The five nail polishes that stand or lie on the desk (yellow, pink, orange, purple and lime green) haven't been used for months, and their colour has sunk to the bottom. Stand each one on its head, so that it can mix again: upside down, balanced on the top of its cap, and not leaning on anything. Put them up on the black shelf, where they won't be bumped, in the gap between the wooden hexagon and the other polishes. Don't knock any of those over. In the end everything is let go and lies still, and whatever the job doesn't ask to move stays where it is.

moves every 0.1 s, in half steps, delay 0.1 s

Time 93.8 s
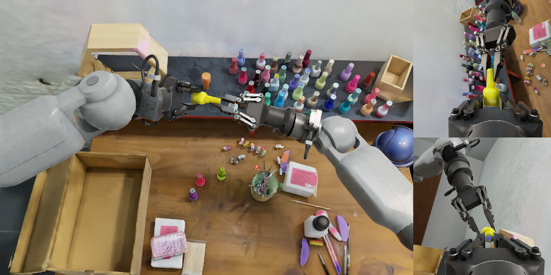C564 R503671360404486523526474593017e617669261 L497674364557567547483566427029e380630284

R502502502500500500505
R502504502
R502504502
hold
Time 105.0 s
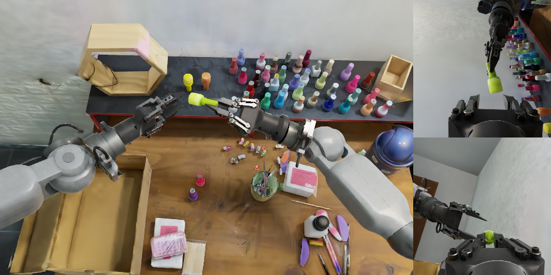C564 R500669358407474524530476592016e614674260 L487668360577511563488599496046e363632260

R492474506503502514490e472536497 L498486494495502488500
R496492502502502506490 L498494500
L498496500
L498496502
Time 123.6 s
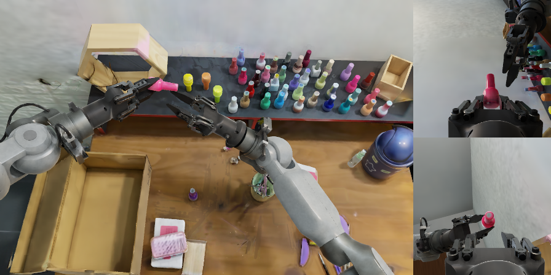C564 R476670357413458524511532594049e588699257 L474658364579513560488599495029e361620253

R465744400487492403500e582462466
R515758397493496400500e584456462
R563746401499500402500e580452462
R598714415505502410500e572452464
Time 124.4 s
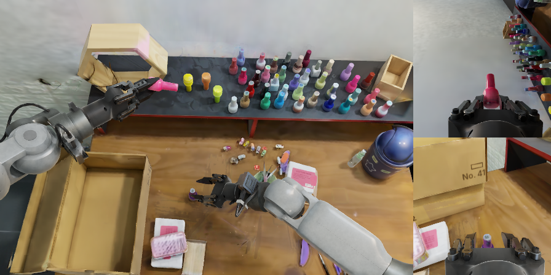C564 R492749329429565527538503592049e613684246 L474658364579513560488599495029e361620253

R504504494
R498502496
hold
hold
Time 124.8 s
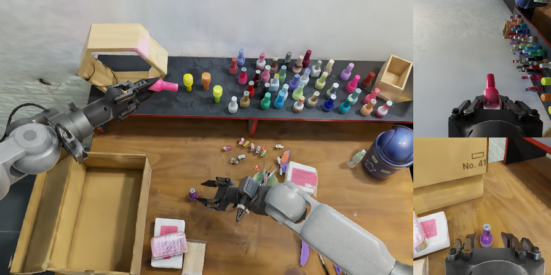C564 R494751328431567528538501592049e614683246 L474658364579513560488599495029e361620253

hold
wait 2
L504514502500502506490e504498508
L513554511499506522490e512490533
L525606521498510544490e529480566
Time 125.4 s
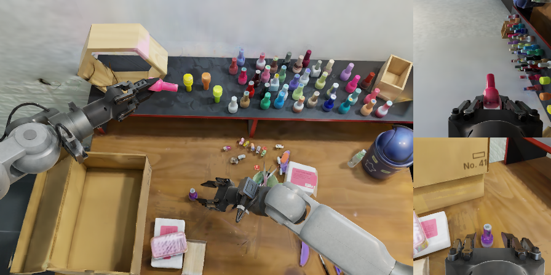C564 R494751327431567528538500592049e614683245 L474660365579516560484599495029e362620255

L526652531499514564490e547474595
L516676545504518578490e564474611
L501678558510518587490e584476620
L490664574515518589490e600480621
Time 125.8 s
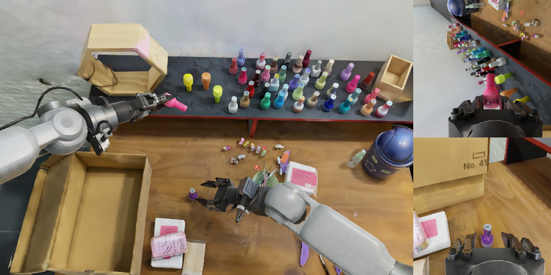C564 R494751327431567528538500592049e614683245 L478691372568551552439579502029e372615273

L488634583524518587490e612486616
L491596594530516582490e619492602
L501560592530516572490e616498584
L514530583529514558490e605502565
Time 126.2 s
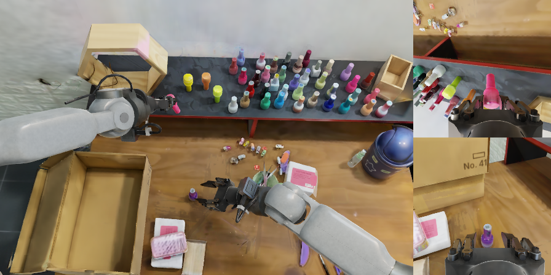C564 R494751327431567528538500592049e614683245 L476715389535574557406528521029e393612294

L517510565526510543490e582504546
L516504539517506525490e551504527
L509504514508504508490e521504511
L500506504
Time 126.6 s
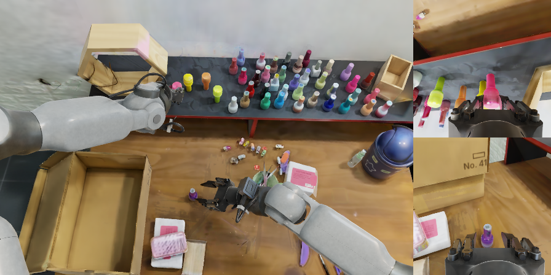C564 R494751327431567528538500592049e614683245 L479716400520572567404500529029e408612303

L500506498
L502504498
L502504498
L502504498
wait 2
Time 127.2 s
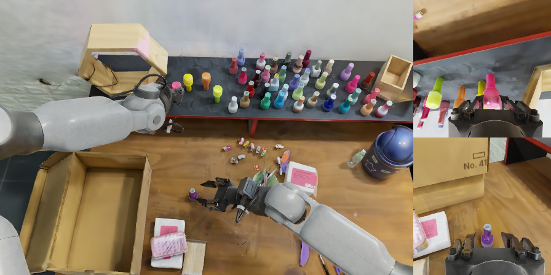C564 R494751327431567528538500592049e614683245 L479717400520571567404499530029e408612303

hold
hold
R492506504500500500485 L502510500
R484514507500500500485 L502518500
R480520509498500500489 L502520498498500502490
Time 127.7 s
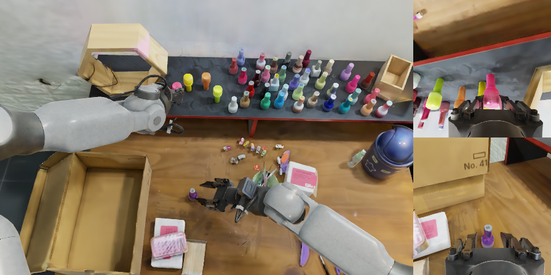C564 R493752327431567528538500593041e613683246 L479718400520571567405499530029e409613303

R479518511 L500516500
R479518511 L500510502
R480520509e487502525 L498508502
R484516509e491496526 L500506500500500500515
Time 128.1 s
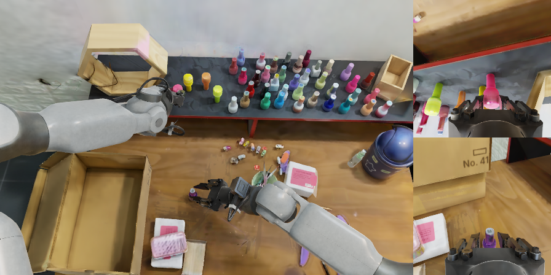C564 R489755329431567527538501592035e610686248 L479720401520572567405499530029e410614304

R489512509 L500504498498500500515
R496506508 L500504496498500500513
R498502504
R502500504500500500465 L498494494
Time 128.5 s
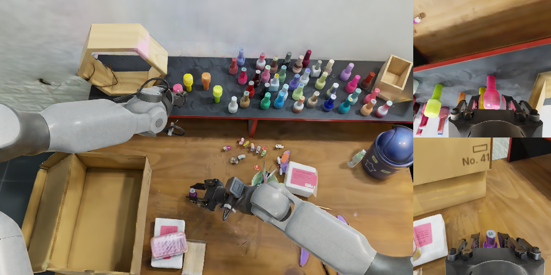C564 R486757329431567527538501593035e609686251 L479721400520572566405499530042e410614304

R502500504500500500465 L497488490
R502500504500500500476 L493482486
R502500504500500500485 L491480484
R502500502500500500485e507486514 L491480480
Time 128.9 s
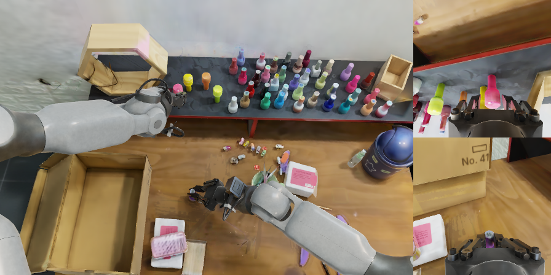C564 R487757330431567527538501593016e609686251 L479719398520572566405499530042e408613303

R502500502500500500485e507484514 L493480480
R506490502 L493482482498498498500
R504480502 L495486486498498494500
R504452500499504514490 L493476476495498484500
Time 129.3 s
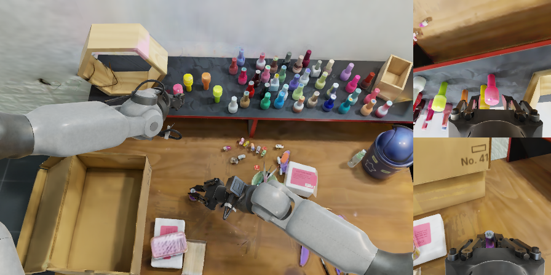C564 R487757330431567527538501593016e610684252 L478716395521572566404500530042e404610301

R506432502498508530490 L492466464493498476500
R516432503498510536490 L492458462493498474500
R522440501496510536490e534474466 L496462460493498474500
R522440505496510536490e530476471 L498460462491498474500
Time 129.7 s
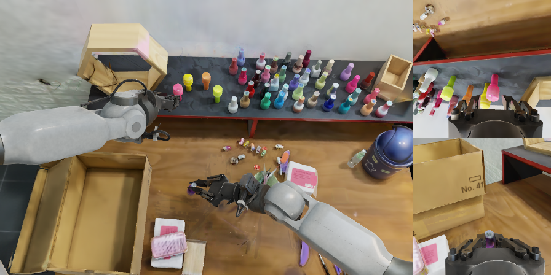C564 R487743331420552530541510591016e614682247 L476710388531571563405516528042e394609294

R522440509496508534490 L500460462491498472500
R521442513494510534490 L502460466493498474500
R521442515494510534490 L500462464493498474500
R521442517496510536490 L504460466493498474500
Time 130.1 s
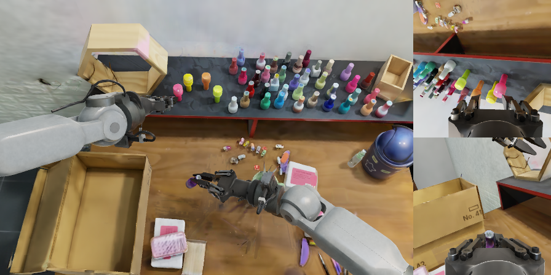C564 R490729333411530534541523588016e618679242 L476702381543567560410536525042e384609286

R519442519496510536490 L504460466491498474500
R519444521496510536490 L508460466491500474500
R517442523496510536490 L508460470493498474500
R515442525494510538490 L508462470493498474500
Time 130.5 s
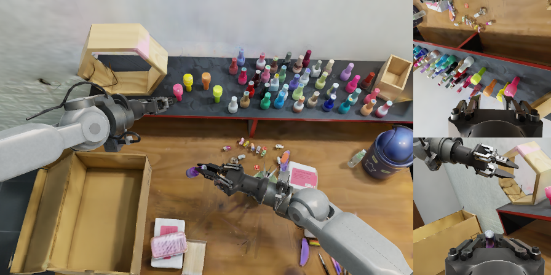C564 R494716336408507539539534585016e618681238 L477695375554561557418553521042e376611278

R515440525494510538490 L510460470493498474500
R515440527496510538490 L509460472493498474500
R513440529496510538490 L514460471493498474500
R512442531496510538490 L515462473493498474500
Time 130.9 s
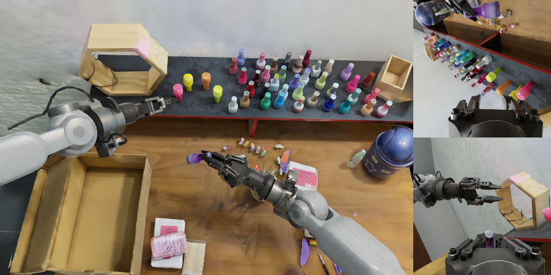C564 R497703341412484545533546582016e615685236 L479687370564553556429569517042e371614271

R512440531496510538490 L517462473491500474500
R512440531496510538490 L517464473491498474500
R510440531496510538490 L517462475493498474500
R510440533496510538490 L519464475493498474500
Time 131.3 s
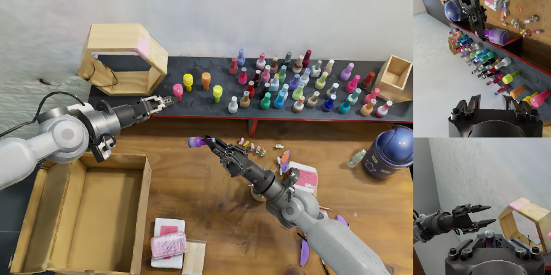C564 R500690347422463550525555580016e609691235 L482679365572543554443581512042e367616266

R510440535496508538490 L519464477491498474500
R510440535496508538490 L523464477491498474500
R510440535496510538490 L523464479493498474500
R510438535496510540490 L525464479493498474500
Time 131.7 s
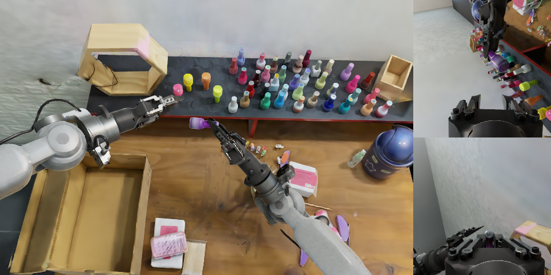C564 R503678353437446555515562577016e601698236 L486672361579531553459591506042e365619263

R508440534496508540490 L525464479491498474500
R506450530496506534490 L523468483493500478500
R505458526497506526490 L519474487495500482500
R501474518497504514490 L510486493499500490500
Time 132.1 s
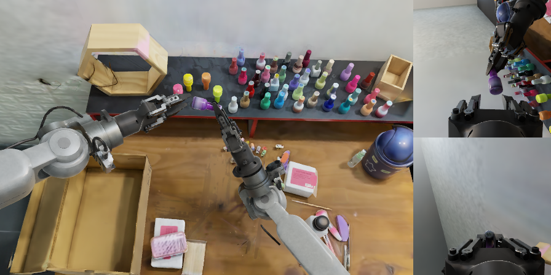C564 R505668358454434559503565576016e591704237 L491665357582520553475597501042e365620263

R497490510498502506490e484508501 L504496496
R498496504e492504500
hold
R496502502
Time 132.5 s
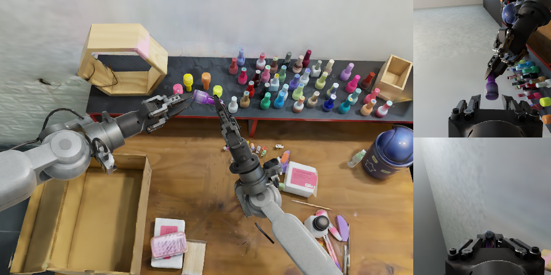C564 R505665360458432560502566576016e588706237 L492664357583518553478598501042e365621263

R496500504
hold
hold
hold
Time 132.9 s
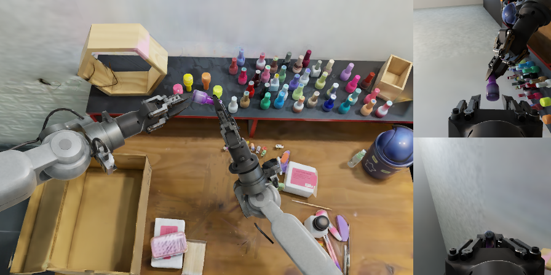C564 R505666360458432561502566575016e588706237 L492664357583518553478598501042e365621263

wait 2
R498498498 L506502502
R494498496 L510504507
R488496493 L514504509
R486498491 L513504511
R487498489 L514504509
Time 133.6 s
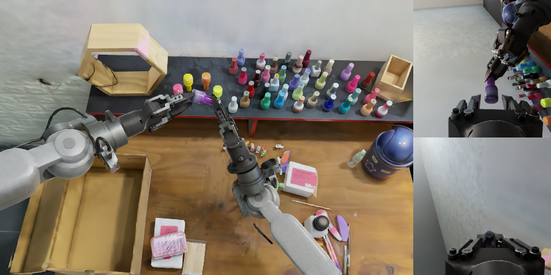C564 R504665360458432561502566575016e587706237 L493665358583518553478598501042e366621265

R486500491 L512504509
R488500493 L510502507
R490500493 L508502506
R496502496 L504500504498500500460
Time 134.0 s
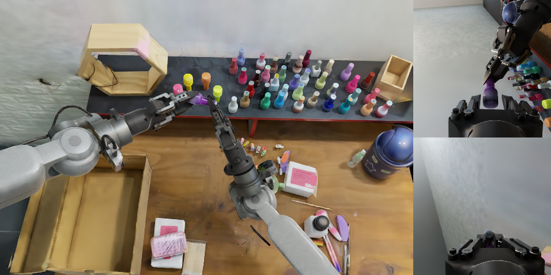C564 R502664358458432561502566575016e587706237 L495665359583518553478598501042e367621267

R498504498 L502500502498500500460
R498504498 L502500502500500500470
L500502500500500500473
L500502500500500500473
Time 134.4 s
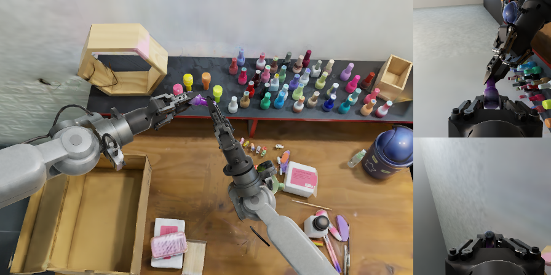C564 R501664358458432561502566575016e587706237 L496665359583518553478598501028e368620268

L500500500500500500473
R500502498500500500517
R500500498500500500517
R500500500500500500514
R500500502500500500505
hold
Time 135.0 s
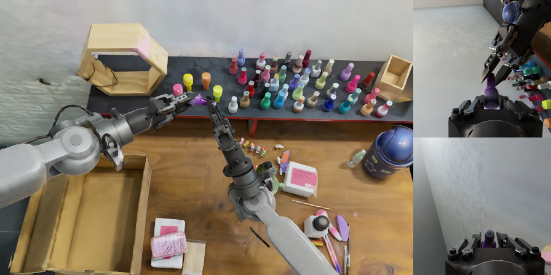C564 R501664358458432561502566575031e587707237 L496666359583518553478598501028e368620268

hold
hold
R508494502500500500518 L494496502
R514490503500500500518 L488490503
R526480505500500500513 L474480509
